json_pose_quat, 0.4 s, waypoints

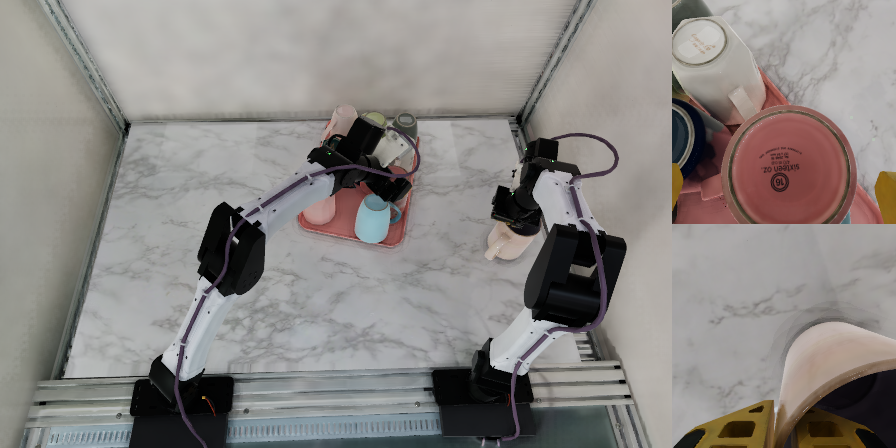R 350 -397 101, 22 -1 -97, -36 -93 -8, 8. L 454 -141 149, 43 -59 -68, -82 -58 -1, 92. Camera -152 13 967, 50 -3 -87, -3 -100 1
{"right": {"position": [0.350, -0.397, 0.101], "rotation": [0.018, -0.976, 0.187, -0.112], "gripper": 0.008}, "left": {"position": [0.454, -0.141, 0.149], "rotation": [0.179, 0.814, -0.424, 0.356], "gripper": 0.092}}

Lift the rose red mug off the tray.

{"right": {"position": [0.350, -0.394, 0.078], "rotation": [0.030, -0.975, 0.189, -0.113], "gripper": 0.000}, "left": {"position": [0.461, -0.154, 0.123], "rotation": [0.179, 0.817, -0.425, 0.346], "gripper": 0.093}}
